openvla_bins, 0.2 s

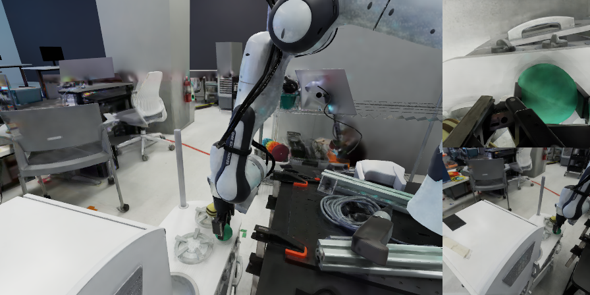R 10 303 827, 1 93 37, -39 35 -85, 54. Camera 627, 0 -92 -38

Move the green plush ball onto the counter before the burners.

128 128 128 128 128 128 41
